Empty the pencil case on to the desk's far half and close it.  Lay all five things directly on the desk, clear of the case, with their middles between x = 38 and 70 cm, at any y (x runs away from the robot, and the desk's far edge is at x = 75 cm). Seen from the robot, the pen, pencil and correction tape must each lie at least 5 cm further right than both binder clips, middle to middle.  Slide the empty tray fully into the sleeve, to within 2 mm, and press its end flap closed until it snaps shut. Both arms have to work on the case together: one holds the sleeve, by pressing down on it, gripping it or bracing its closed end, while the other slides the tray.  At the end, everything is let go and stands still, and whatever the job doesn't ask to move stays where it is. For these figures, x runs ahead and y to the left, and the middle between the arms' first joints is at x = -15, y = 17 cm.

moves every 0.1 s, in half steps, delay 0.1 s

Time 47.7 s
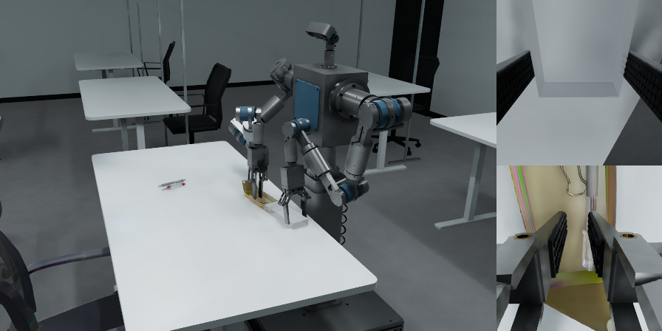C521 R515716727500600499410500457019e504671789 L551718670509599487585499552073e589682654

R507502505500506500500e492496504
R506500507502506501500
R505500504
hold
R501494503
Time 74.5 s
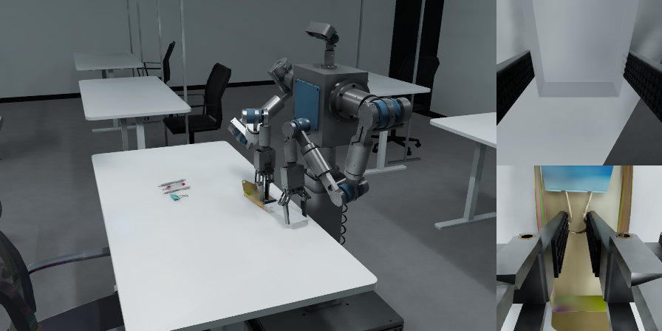C521 R521714721500600501415501447016e504668781 L551718670509599487585499552073e589682653

R499474502
R499472502
R498472499
R498476499e485482490
R500486500e487488495
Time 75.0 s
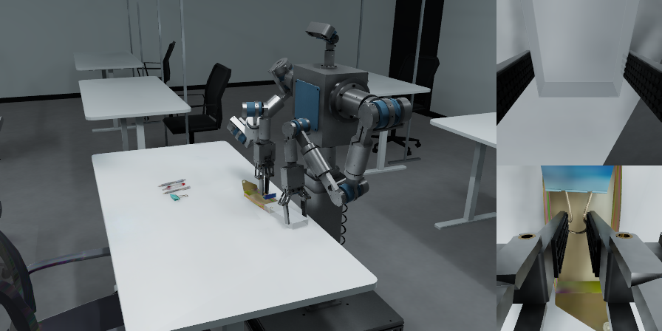C521 R521708721501600500415501447016e503666778 L551718670509599487585499552073e589682653

R500496500
hold
hold
R491500495500506500500e498498499
R468500482498520499500e494494500
R441500465496536499500e488488498
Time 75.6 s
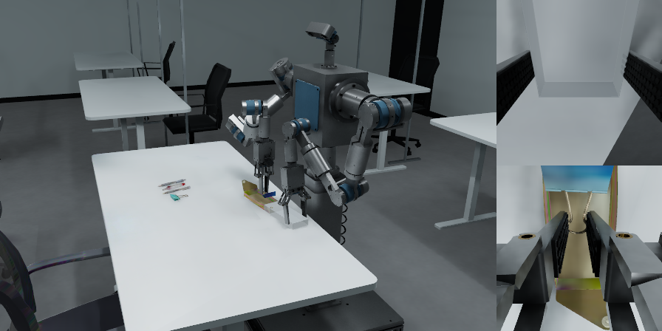C521 R519707720501600500412501452016e501664778 L551718670509599487585499552073e589682653

R408500455496552499500e481482495
R379500452496564499500e476476495
R356502457496574499500e472472494
R341506468498580499500e472470496
R335510485498580499500e470468495
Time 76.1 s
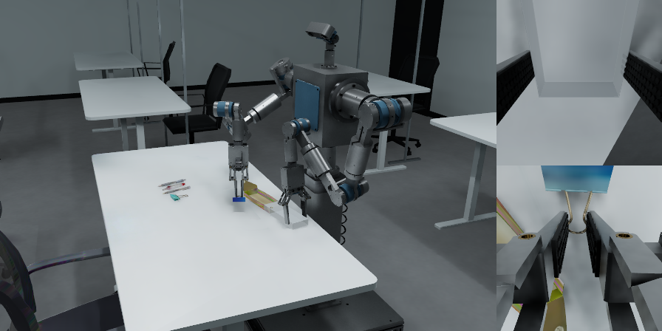C521 R482709708501600497402502520016e495657776 L551718670509599487585499552073e589682653

R336514505500578500500e471468498
R347518521503574499500e473466498
R366520533503566499500e475468497
R387520539503558499500e478472500
R413520538503548499500e481476499
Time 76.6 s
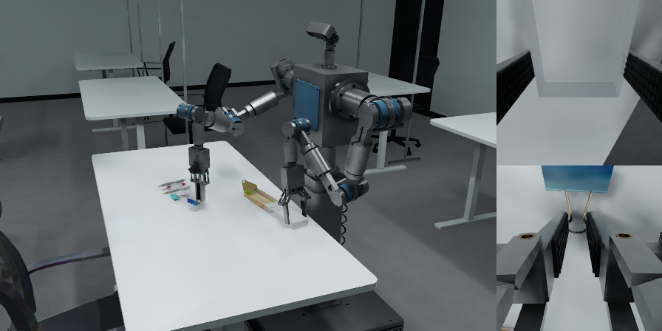C521 R448714714501600498429502571016e489651776 L551718670509599487585499552073e589682653

R439516532503534499500e487480500
R467510520503518499500e493488497
R488502508502506501500e496494499
R497500501
hold
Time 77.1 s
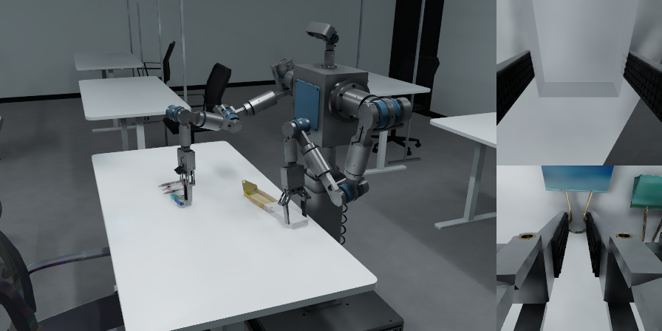C521 R440716719501600500442501581016e487648776 L551718670509599487585499552073e589682653

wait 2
R500502500
R500504500
R500512500
R500518500
R500514500
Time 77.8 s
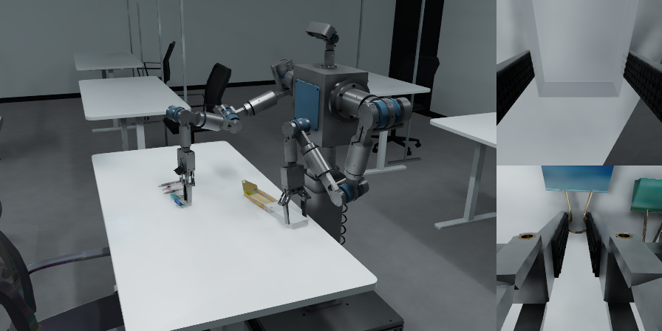C521 R440718719500600500442501581016e487648775 L551718670509599487585499552073e589682653

R500510500e513506488
R500506500501500498514e511504487
R503502499501500498511
R501500498500500500508
hold
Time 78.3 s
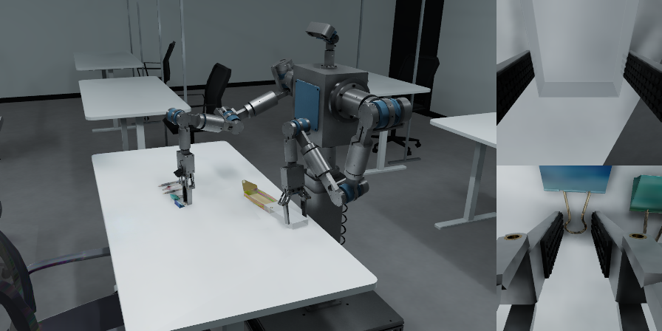C521 R439719720501600501442500582026e488648774 L551718670509599487585499552073e589682653

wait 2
R500488500
R500476500
R500472500
R500472500
R500480500
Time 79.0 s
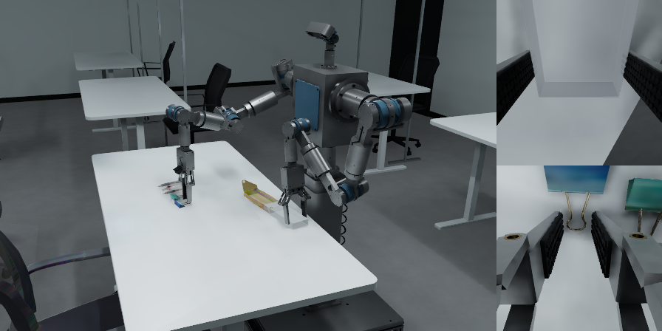C521 R439714719501600501442500581026e488647774 L551718670509599487585499552073e589682653

R500478500500500500495
R500474500500500500495e508496486
R500482500500500500494e510498485
R501488498498500499494
R501488498498500499494
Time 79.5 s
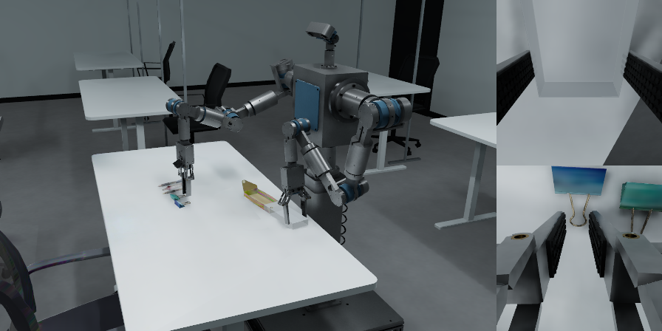C521 R439709719501600500442501581017e488646772 L551718670509599487585499552073e589682653

R500492500500500500494
R502498501500500500494
R500500500500500500495
R500502500500500500495
R500500500500500500495
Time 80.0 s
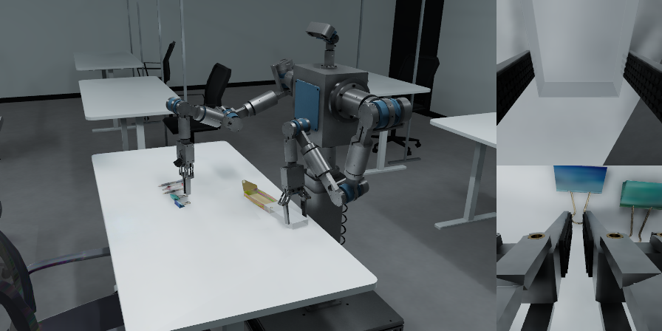C521 R439708719501600500442501581004e488645772 L551718670509599487585499552073e589682653

R500500500500500500495
hold
hold
hold
R502498501500498500500e501502503
R504494501497488503500e500510511
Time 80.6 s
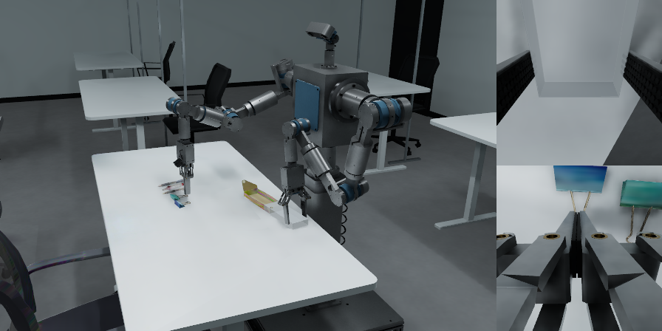C521 R439708719501600499441501581000e488647773 L551718670509599487585499552073e589682653

R510490502494474504500e500520523
R521490506494462504500e497526535
R536490511495450507500e498532546
R553492518495440507500e501538554
R572498525497430507500e505540560
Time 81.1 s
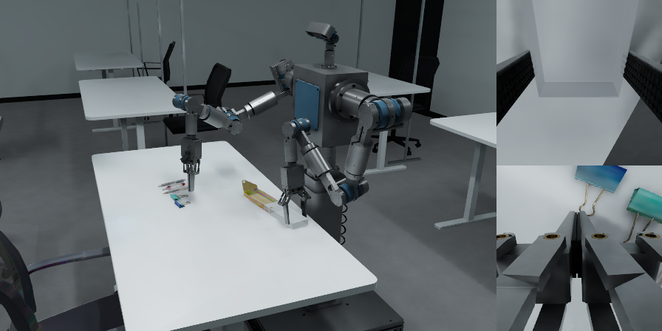C521 R447704720497600493414501551000e488653782 L551718670509599487585499552073e589682653

R590508534502424507500e508540565
R605518546505420504500e510538566
R614522556508420501500e512534564
R617526565511424500500e514530561
R610526567509430499500e513526556
